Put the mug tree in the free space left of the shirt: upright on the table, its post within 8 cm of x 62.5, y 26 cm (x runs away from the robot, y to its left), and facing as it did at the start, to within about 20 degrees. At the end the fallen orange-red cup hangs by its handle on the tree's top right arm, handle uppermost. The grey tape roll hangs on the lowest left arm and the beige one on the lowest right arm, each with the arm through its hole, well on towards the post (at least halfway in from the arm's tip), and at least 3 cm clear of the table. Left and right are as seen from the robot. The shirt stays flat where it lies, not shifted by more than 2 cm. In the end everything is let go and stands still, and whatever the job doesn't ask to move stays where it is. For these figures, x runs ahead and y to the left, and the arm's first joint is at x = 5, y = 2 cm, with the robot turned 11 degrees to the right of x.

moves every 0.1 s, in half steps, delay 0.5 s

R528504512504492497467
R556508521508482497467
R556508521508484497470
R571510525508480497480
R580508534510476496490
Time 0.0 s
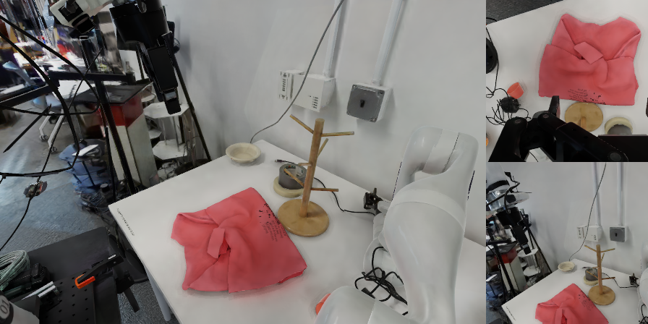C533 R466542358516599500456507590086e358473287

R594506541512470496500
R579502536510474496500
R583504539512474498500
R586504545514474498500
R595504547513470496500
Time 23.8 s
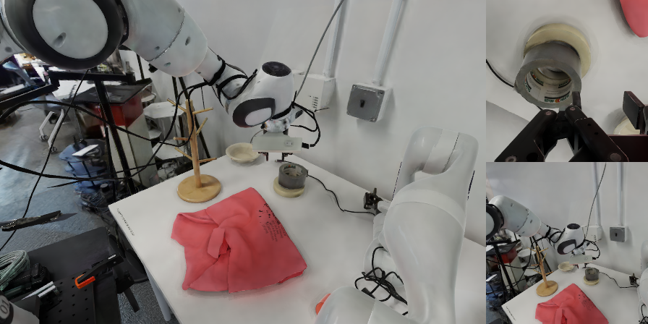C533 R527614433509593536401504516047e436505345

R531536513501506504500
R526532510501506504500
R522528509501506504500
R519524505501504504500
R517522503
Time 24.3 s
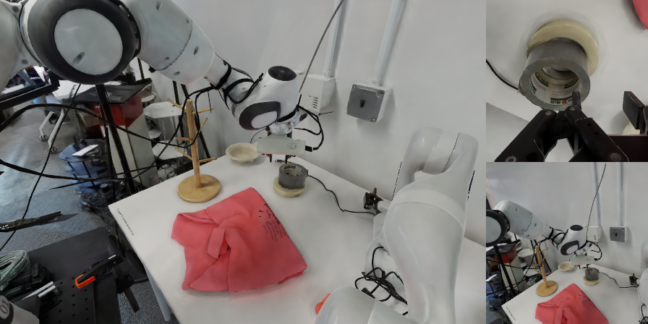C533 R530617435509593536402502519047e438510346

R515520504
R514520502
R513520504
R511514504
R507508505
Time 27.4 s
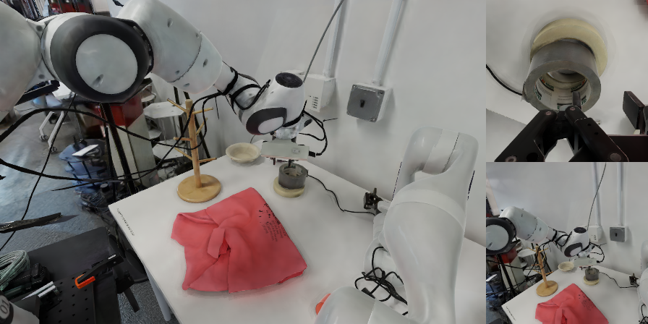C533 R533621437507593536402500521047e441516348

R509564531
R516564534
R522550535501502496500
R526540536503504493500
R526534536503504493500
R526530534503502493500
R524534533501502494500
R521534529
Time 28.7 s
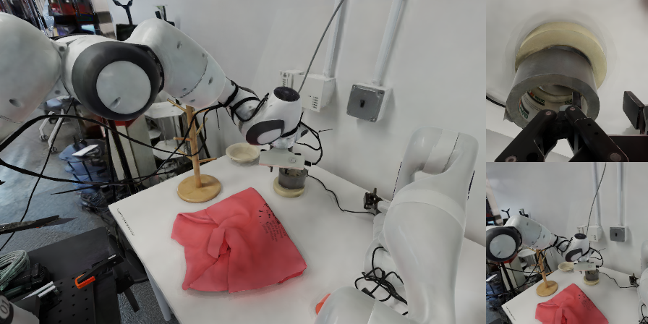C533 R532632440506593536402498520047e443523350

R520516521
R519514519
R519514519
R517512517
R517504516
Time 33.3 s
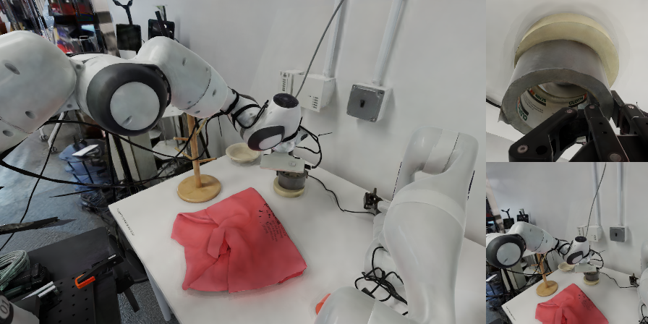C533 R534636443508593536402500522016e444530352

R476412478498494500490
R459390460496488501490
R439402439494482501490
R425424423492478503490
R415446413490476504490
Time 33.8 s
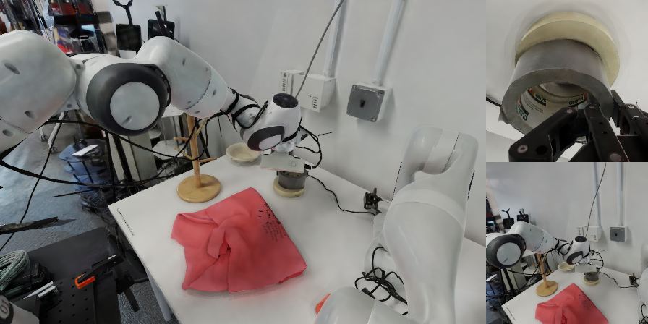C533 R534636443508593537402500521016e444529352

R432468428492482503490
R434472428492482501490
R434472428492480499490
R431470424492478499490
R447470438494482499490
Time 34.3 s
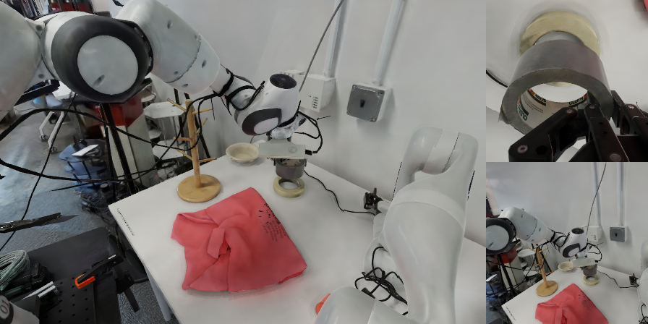C533 R529622438507593537401502513016e440514347

R447468436493482497490
R445466434491480495490
R437466427489478494490
R452470441491484493490
R450468439489484492490
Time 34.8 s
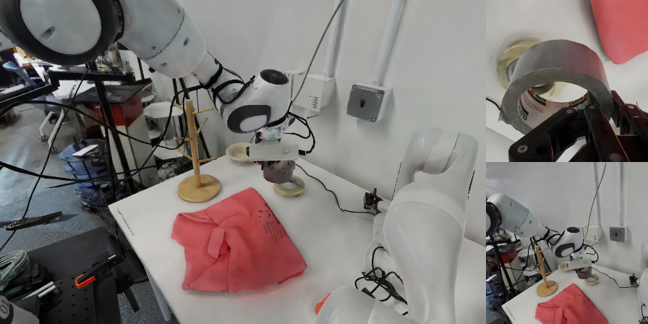C533 R517619426500594533400500500016e435501341

R447468438486482490490
R440468431482480487490
R455470445486484488490
R451468445483484484490
R446468444481484483490
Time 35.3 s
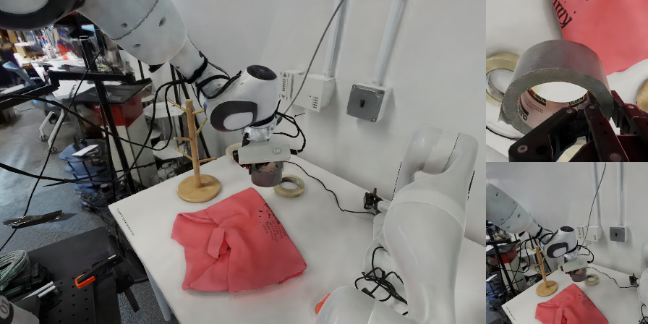C533 R506616416497596529401501488016e429491335

R439470439476484480490
R435468436474486476490
R431466436471486472490
R443466447476490476490
R441468451477490471490
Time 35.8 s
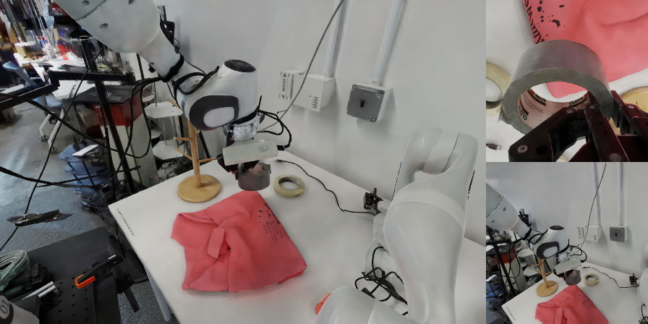C533 R495614406499598521403504476016e421483330

R442468453479490469490
R453472463483492470490
R445474473485490468490
R442474479488488465490
R455474485491490469490
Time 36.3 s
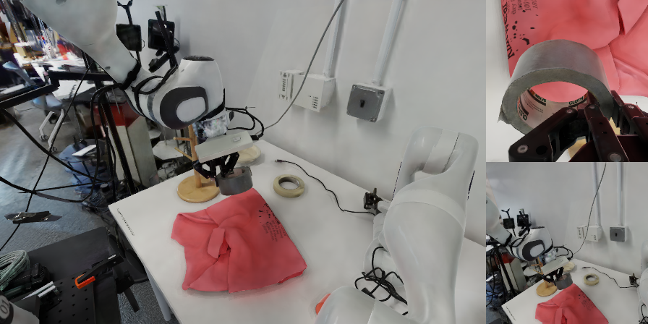C533 R480612396509599505408510461016e410476326

R449476496497488466490
R446476507500484464490
R458476513503486467490
R452480526507484466490
R450480539511482466490
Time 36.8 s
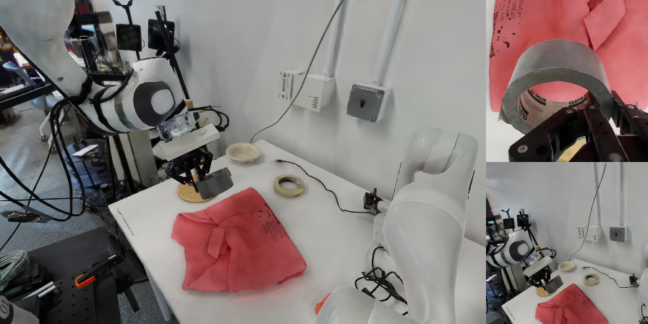C533 R464612389526596494417519448016e400472321

R464480540513486469490
R459482549515484469490
R461482557519480467490
R473480557517484469490
R468482562519482467490
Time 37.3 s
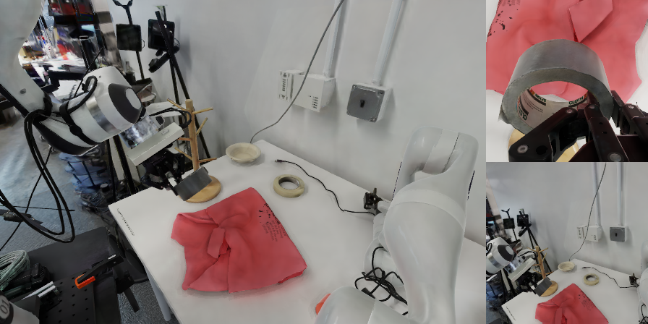C533 R451613389543590497430531436016e395470318

R466484566521482464490
R474484565519484467490
R467488572521482466490
R462490579521480466490
R470488578521484470490
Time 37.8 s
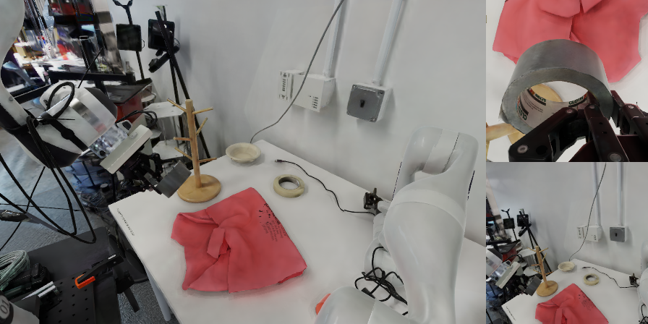C533 R438615393553585508443542429016e392470319

R465490587523484468490
R461490598525484466490
R465490599525484468490
R469490621527490467490
R476490638529498467490
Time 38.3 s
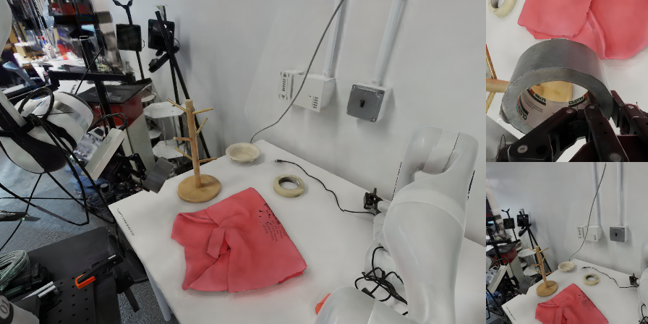C533 R427617398563575522462554425016e389471323

R483490647529502467490
R495494655529512469490
R509496655528522471490
R519498643526526475490
R528496633523532480490
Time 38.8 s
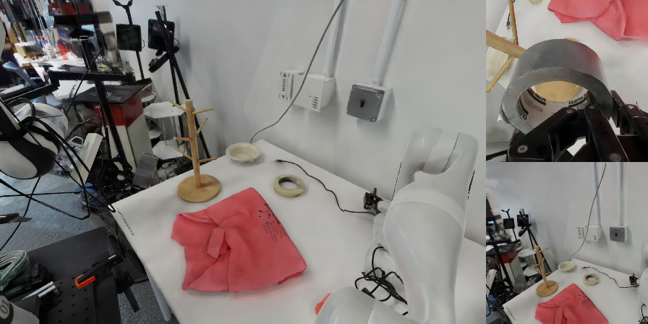C533 R418618406573559534483564425016e387475333

R534496620521534482490
R536492608519534483490
R536490597517530483490
R529490576514522486490
R527488568514518488490
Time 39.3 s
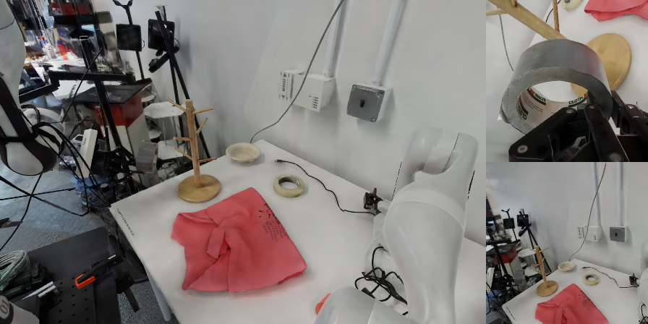C533 R416617423583544534490572431016e387483347

R526484561514516488490
R526480559514516488490
R523478557512516486490
R523480557512516486490
R523480555512516486490
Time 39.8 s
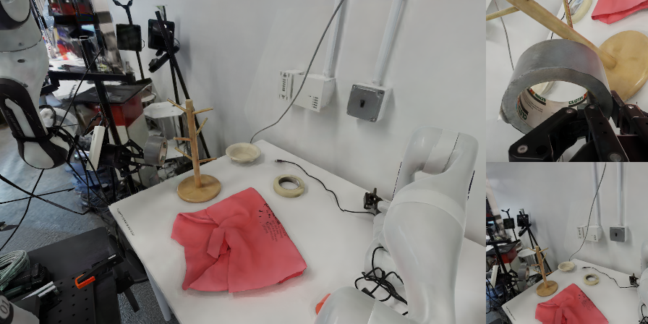C533 R420618434589538524485576437016e388492358

R523482555512516488490
R522482549512514488490
R521482543510512488490
R518480538511510490490
R518480534511508490490
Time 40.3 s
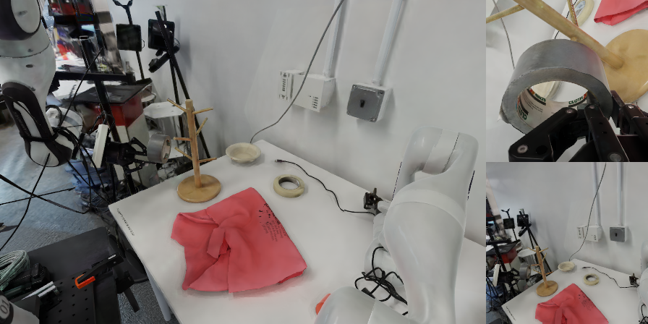C533 R421618439591535520483578439016e388496362

R515478532511508490490
R517478530511508490490
R513482528509506492490
R508488525507504495490
R505492517506502497490
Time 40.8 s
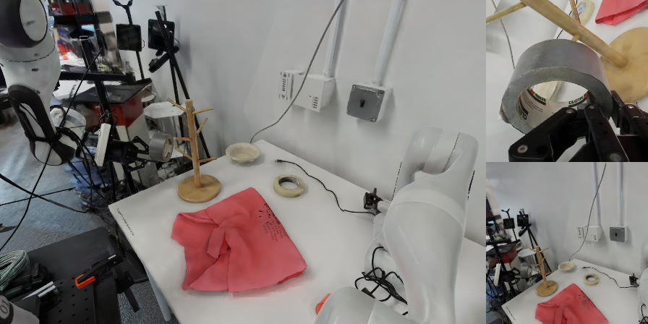C533 R422618441592534517482578441016e388499364

R501496508
hold
hold
hold
hold
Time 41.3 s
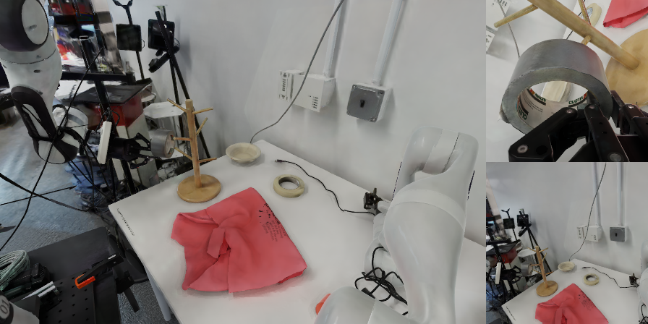C533 R424616445594530516484581443016e387501366

hold
hold
hold
hold
hold
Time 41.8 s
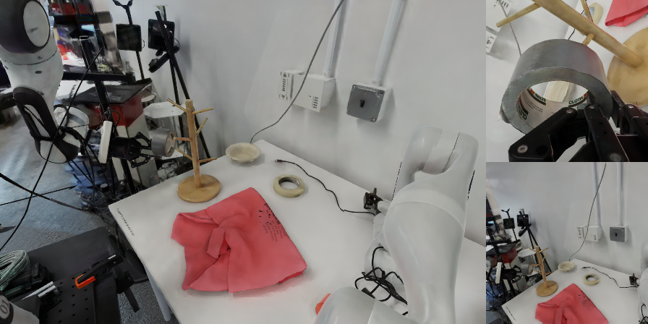C533 R424616446594529515484581444016e387502366

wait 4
R500496500
R500496500
R500496500
R519506493502506500490
R538518484500512500490
R559530474500520500490
R573542466498524502490
R575550465498526502490
R567552473498526502490
R554552481498522502490
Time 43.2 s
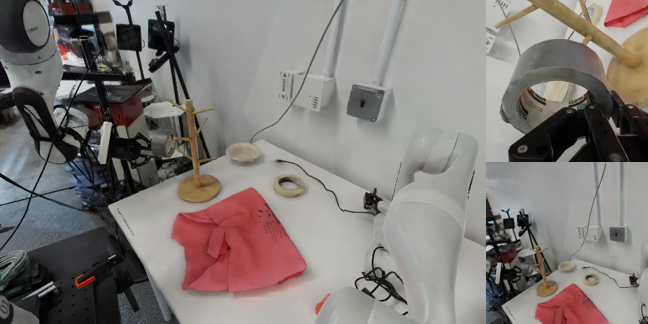C533 R425616445595529515484582445016e387502366

R534542495500516502490
R526540500500514502490
R522536500500512502490
R522536500498512502490
R522534498498512502490
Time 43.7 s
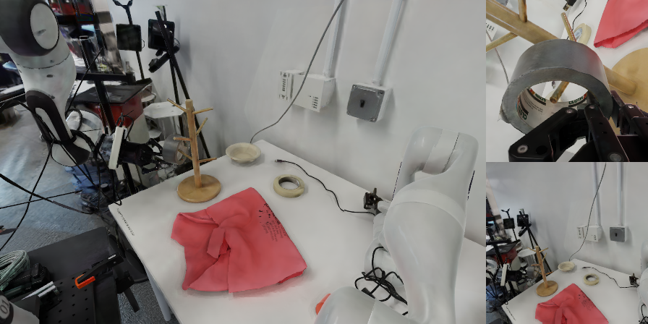C533 R437620438596529504478582447016e391503367

R520532501498512502490
R516534501498510500490
R515536504500508500490
R512540502500506500490
R511536504500506500490
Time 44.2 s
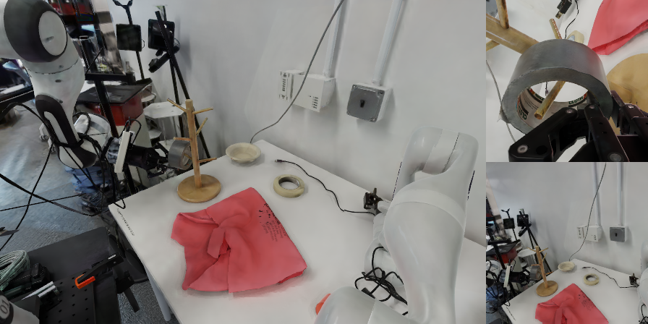C533 R441623436596529499475582448016e392506369

R509530507
R508524509
R508520511
R508520509
R507518507
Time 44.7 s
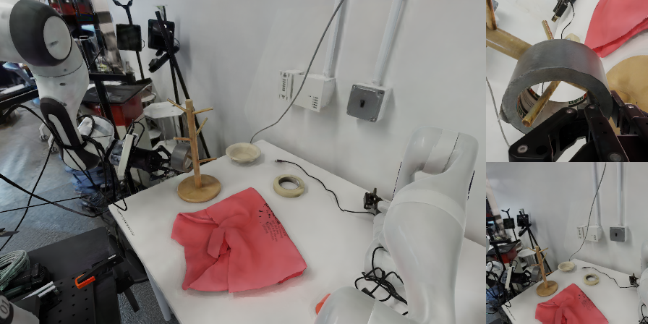C533 R443626435596529497474582449016e393508370

R505514503
R502508502
hold
hold
hold
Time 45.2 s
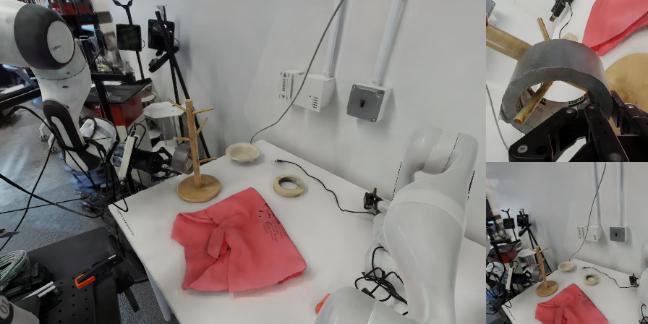C533 R444628436596529496473582449016e394510371

R497498496
R497498496
R497498496
R497498496
R497498496
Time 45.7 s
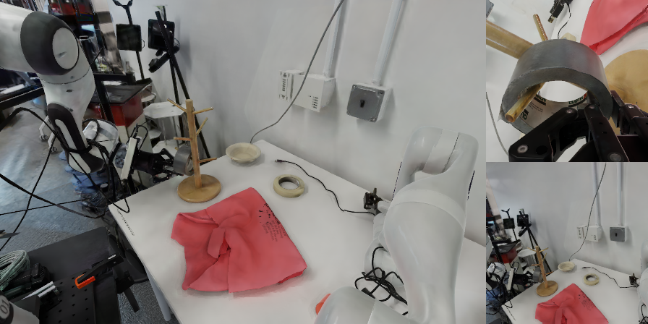C533 R444629436596528495473582450016e394512372

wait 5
R498498498500500502523
R498498498500500502523
R498498500500500502522
R500498500500498500514
R502498500500498500505
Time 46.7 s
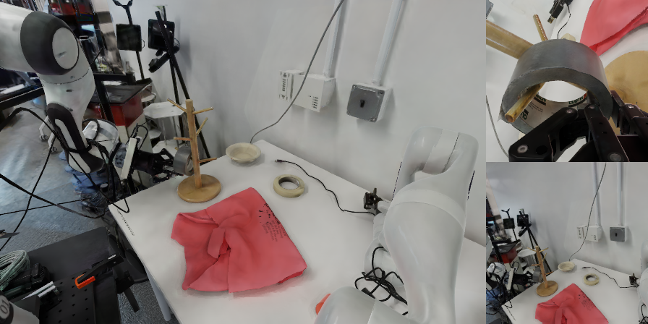C533 R444629436596529495473582449016e394512372

hold
hold
R504500501
R504502501
R505502503
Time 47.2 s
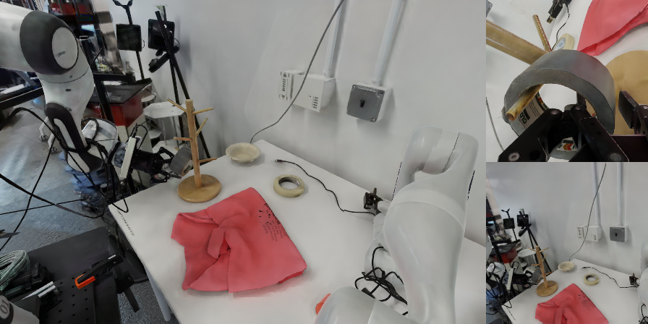C533 R444629436596529494472582449038e394512372

R503502504
R503502504
R501502504
R501502504
R501502504
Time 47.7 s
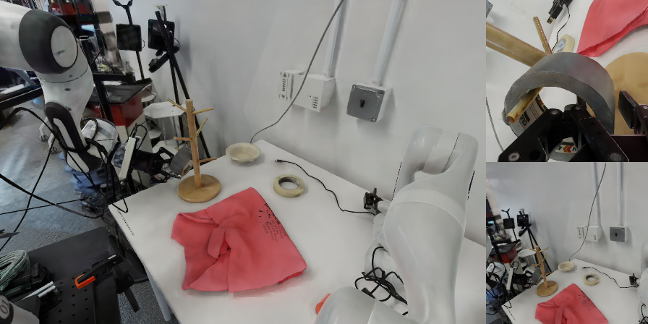C533 R444629435596529494472581449038e394511371

R503502504
hold
hold
hold
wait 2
R474492502
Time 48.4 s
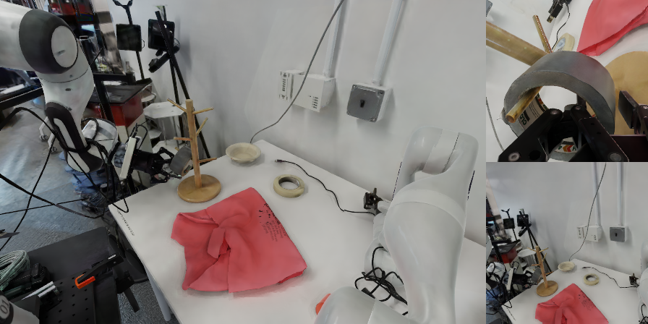C533 R444629436595529495472581449038e394511371

R448484504
R420476505502498502500
R399466504505498503500
R404462497505500503500
R408454493513494508500
R414452492522486513500
R431452477530486521500
R448450466535486527500
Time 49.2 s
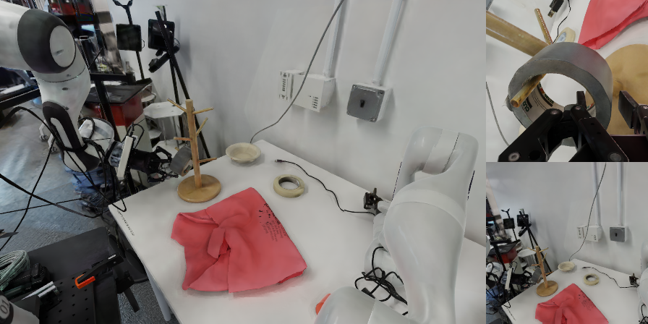C533 R439629438595531498473581449038e392510371

R488452441533498529500
R522456421531510529500
R536464425524514524500
R546470422522520523500
R546476420520524521500
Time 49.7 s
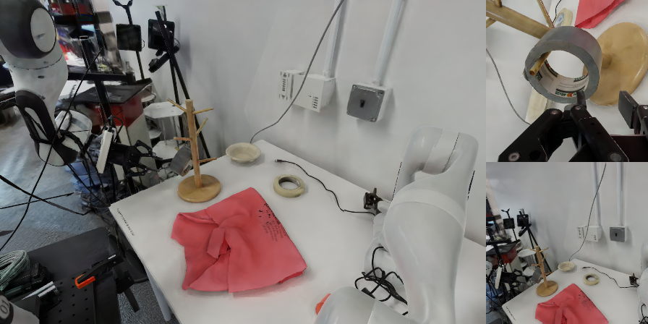C533 R422623440592538509470584455038e388502366

R538478423518524521500
R539478419518528521500
R543476418518530523500
R542474422518528521500
R546474422518528521500
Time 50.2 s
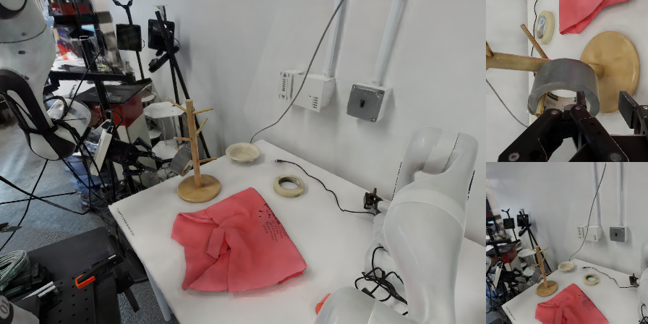C533 R427618429585550513455584470038e392488353

R550474419520530523500
R545474426518530521500
R551474427520532521500
R556474430520532521500
R553476441519530519500
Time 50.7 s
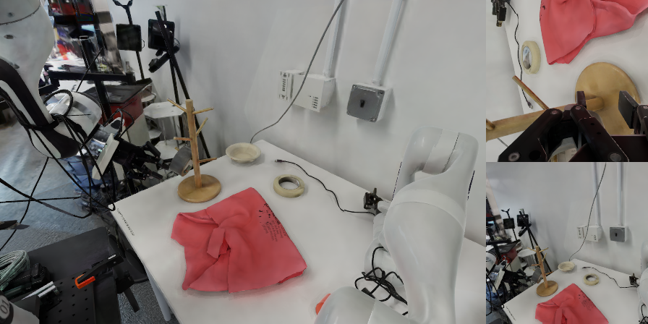C533 R436617416579561507441579485038e395480342

R562480445519532519500
R569482450519534519500
R562484459517530516500
R571488466517532516500
R577492473517532516500
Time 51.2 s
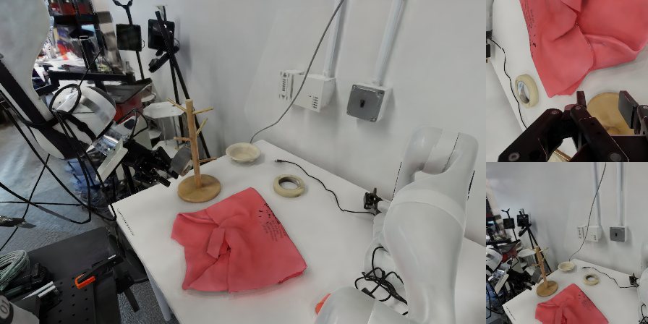C533 R446615402571571501429571504038e396475331

R576494480517530516500
R586496490516530514500
R596498503516530512500
R601502512514530512500
R607510521512530512500
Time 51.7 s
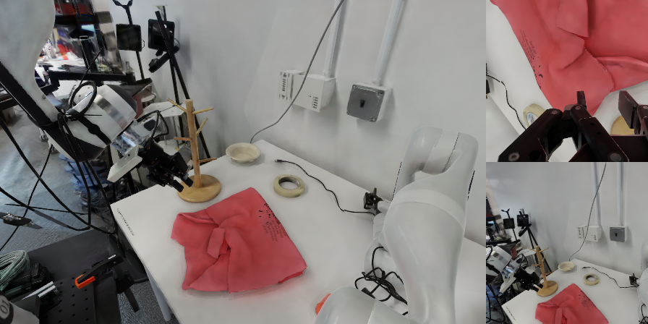C533 R459613393562578497424561524038e398472324

R610520529512530512500
R613526534512530512500
R586528533508522509500
R589530534508522509500
R591530536508522511500
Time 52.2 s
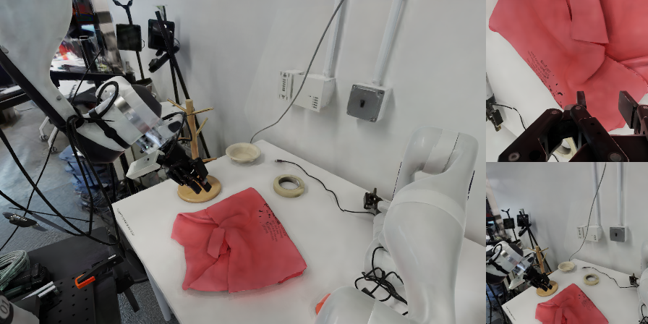C533 R473612388555583496426551544038e402473323

R603528538510526511500
R588524532508520509500
R591530536510520509500
R590534542511522508500
R599536547514524510500
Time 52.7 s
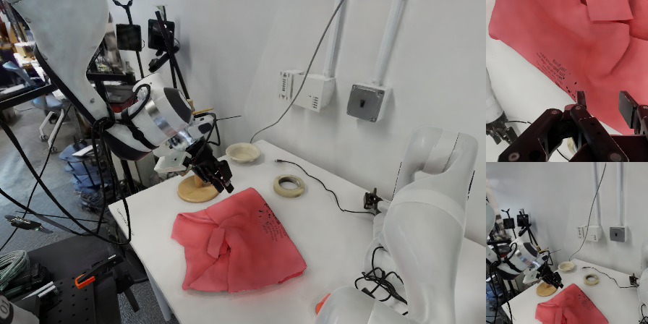C533 R488614390550586494432544559038e411477326

R582532543510518509500
R583536549511518508509
R584540555514520510509
R589542562516522512506
R574538555512516510500
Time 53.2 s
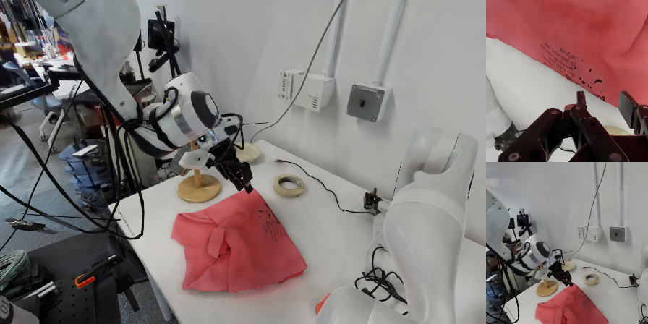C533 R502616393545589493440536571038e419482330

R573542561514516510500
R572546567516518510500
R578548579520520509500
R564542567516514510500
R564546573516514510500
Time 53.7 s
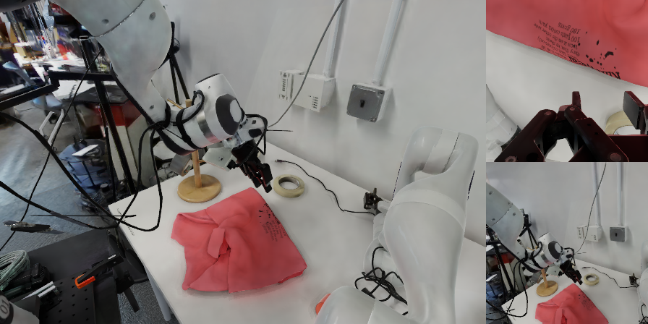C533 R516618398541591496448527581048e428489333

R561548573518514509500
R559546576518514509500
R554546572518512509500
R540540556511508508500
R533538551511508506500
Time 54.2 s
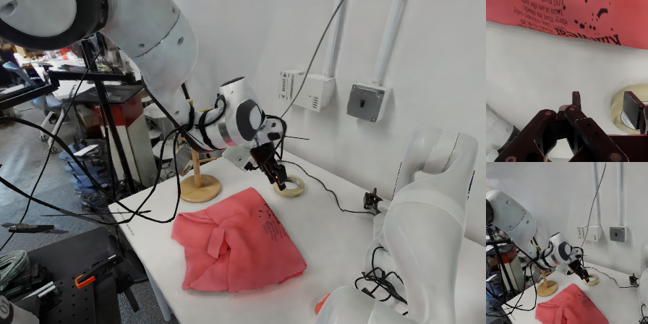C533 R527622406539592501456518588048e436498337

R526536546509506507500
R522532547509506507500
R519532543509506507500
R517530540509506507500
R514530538507506507500
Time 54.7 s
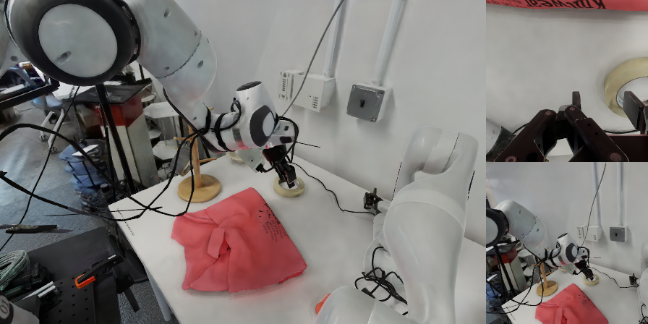C533 R536626415538592507462509592048e442507339

R514530536508506509500
R512530537508506509500
R509530531507506507500
R506528523505504507500
R503526520503504508500
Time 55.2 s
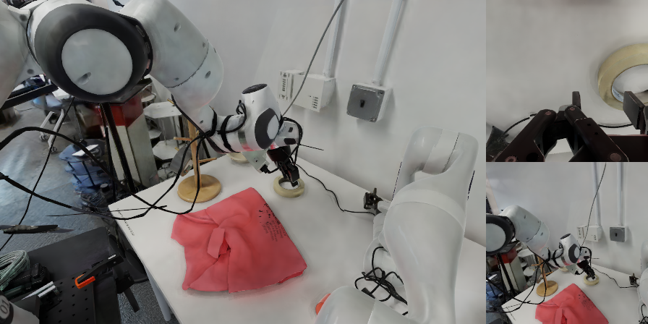C533 R540627419538592510464505593048e444512341

R501524518503502508500
R499522518503502508500
R499522516503502508500
R498522512501502506500
R499516506
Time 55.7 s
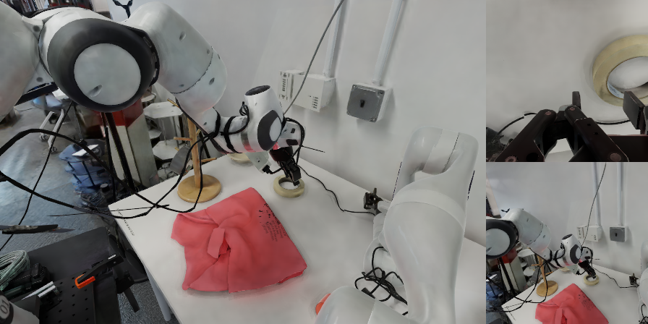C533 R542629422538592512465503594048e445515341

R500508502
hold
R500496498
R497494496
R497498496
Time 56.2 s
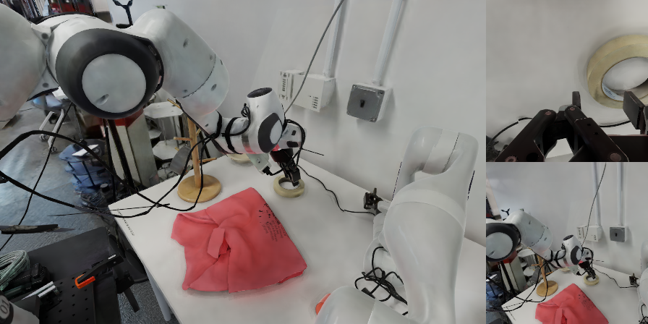C533 R542631424536592513466500594048e446517342

R495498497
R495498497
R495498497
R495498497
R495498497
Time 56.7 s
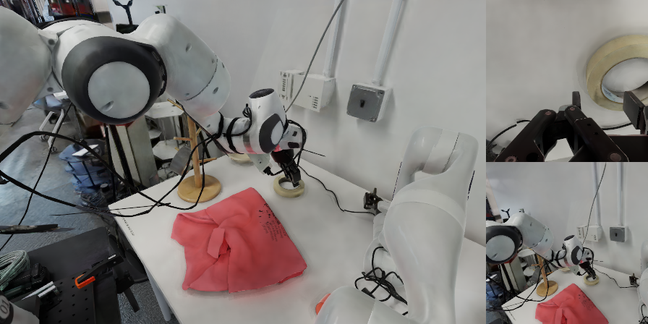C533 R542632424536593513467500594048e447519342

R495498497
R495498497
R495498497
R495498497
R497498496
R497498496
R497496496
R499496496
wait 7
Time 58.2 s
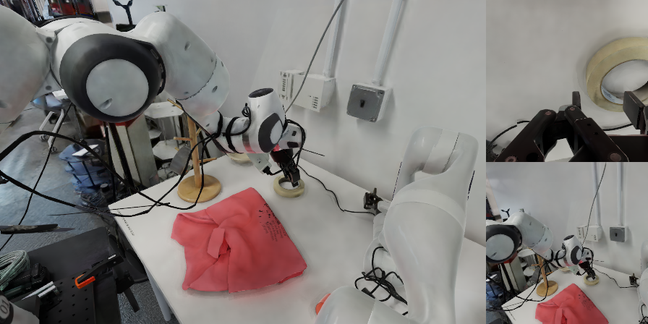C533 R541631424535593512466500594048e447518342

hold
hold
R509526507
R516544510
R520552511
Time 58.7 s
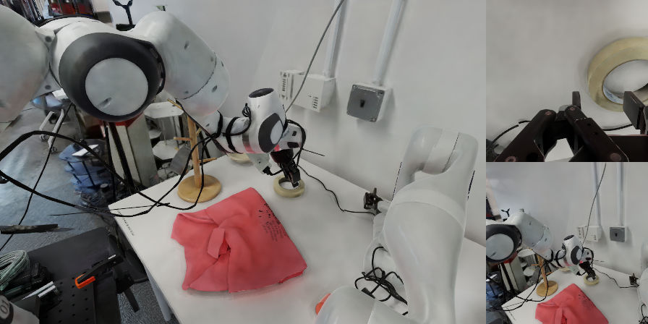C533 R541631424535593512467501594048e447518342

R525560516
R532558521
R534552523
R532546525
R532540525
R530534523
R526526522
R526526520
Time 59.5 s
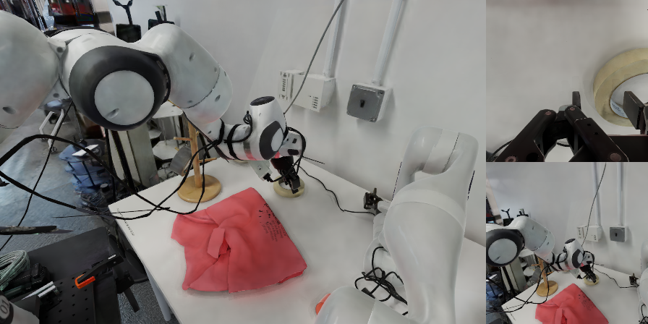C533 R542638422534593510467502594048e448522343

R526526520
R525532518
R523530519
R521526517
R519520515
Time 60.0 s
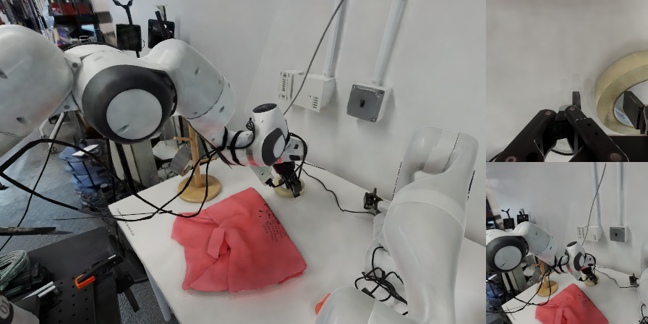C533 R544643423535593511467501594048e449527344

R517514516
R516512514
R516510514
R516504512
R513498508
